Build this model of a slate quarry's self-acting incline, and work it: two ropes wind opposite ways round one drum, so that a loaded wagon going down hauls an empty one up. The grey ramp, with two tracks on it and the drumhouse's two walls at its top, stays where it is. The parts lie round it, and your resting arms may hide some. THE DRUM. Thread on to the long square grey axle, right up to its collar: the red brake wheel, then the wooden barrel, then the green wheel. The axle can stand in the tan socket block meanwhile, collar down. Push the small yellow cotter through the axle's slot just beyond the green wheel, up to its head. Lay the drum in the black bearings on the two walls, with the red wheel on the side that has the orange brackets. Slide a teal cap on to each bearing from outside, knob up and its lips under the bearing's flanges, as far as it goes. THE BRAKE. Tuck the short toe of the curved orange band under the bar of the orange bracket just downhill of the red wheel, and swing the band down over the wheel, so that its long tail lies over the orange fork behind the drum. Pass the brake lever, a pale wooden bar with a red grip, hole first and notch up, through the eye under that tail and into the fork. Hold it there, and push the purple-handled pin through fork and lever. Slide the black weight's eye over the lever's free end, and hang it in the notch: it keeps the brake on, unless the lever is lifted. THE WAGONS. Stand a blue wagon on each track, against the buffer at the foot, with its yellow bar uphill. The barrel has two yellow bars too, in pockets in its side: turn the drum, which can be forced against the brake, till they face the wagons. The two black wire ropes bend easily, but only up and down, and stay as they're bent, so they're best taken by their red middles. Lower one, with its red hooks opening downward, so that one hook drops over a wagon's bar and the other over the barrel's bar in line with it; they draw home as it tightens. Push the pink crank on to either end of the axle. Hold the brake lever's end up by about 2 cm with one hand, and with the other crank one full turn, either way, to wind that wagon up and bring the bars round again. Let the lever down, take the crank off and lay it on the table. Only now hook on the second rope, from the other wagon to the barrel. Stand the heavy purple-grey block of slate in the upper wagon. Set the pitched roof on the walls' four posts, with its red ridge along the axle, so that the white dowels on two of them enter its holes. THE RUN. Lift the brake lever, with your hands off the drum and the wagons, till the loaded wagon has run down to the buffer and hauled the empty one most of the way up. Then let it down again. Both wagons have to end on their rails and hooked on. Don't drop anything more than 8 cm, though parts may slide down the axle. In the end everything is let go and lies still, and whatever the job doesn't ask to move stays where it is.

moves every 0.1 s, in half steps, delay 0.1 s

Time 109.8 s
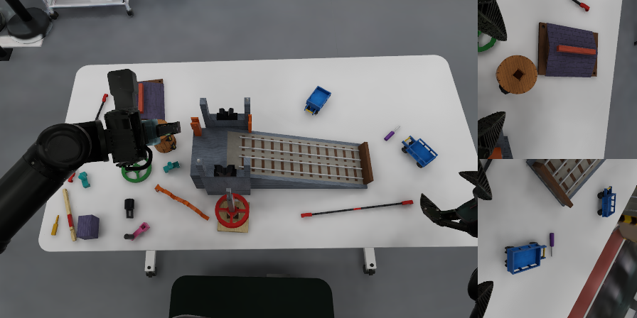C566 R615695321483562577585470543095e576655201 L440683352495585552599498513088e391622257

L504510502496486502500
L506512500498490500500
L500512502498488500500
L500510498498494500500
L502504498
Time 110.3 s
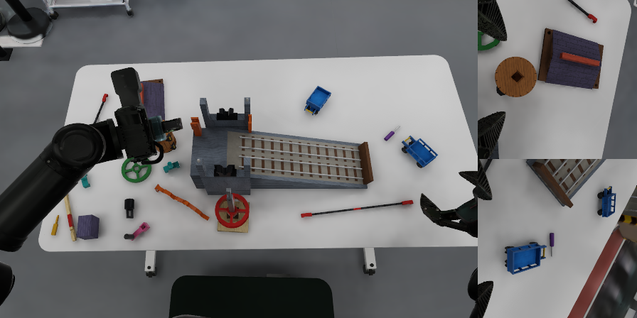C566 R615695321483562577585470543095e576655201 L440685353488586549597500524088e394625258

hold
hold
L498516506500496500500
L497530512500492500500
L499536508498494500500
L499532508
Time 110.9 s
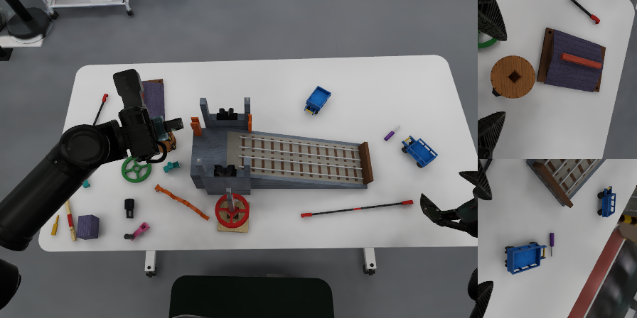C566 R615695321483562577585470543095e576655201 L439689355486586549596500528088e396626259

L497526510
L497524508
L497522508
L497522508
L497522508
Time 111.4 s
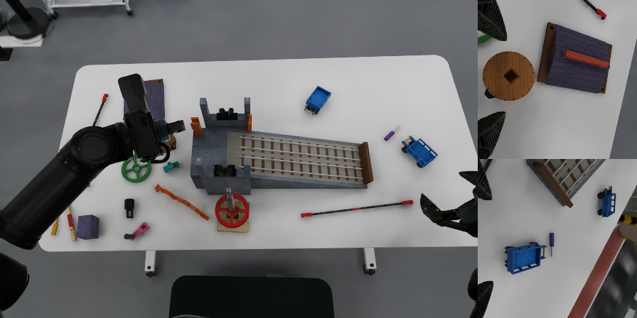C566 R615695321483562577585470543095e576655201 L439696357486586548596500528088e398628260

L497520508
L498510506500498500460
L500502502500498500460
L500498502500500500460
L500498502500500500460
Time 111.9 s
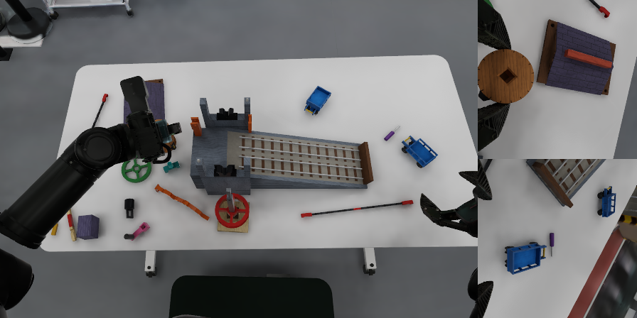C566 R615695321483562577585470543095e576655201 L438699358486587548596500529064e399628260

L500498502500500500460
L500498502502500500460
L502498502502500500460
L502486500
L500474500
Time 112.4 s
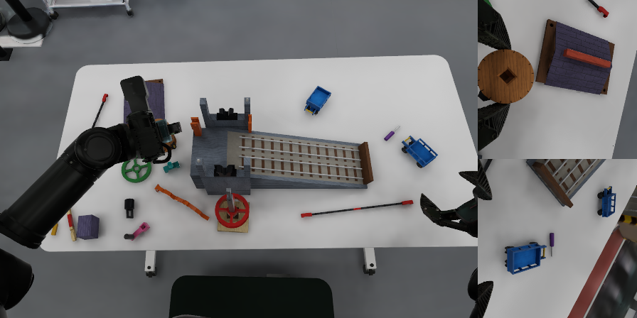C566 R615695321483562577585470543095e576655201 L439698358486586548596500528064e399628260

L500456502
L498446506
L498452506
L500464504
L500480504
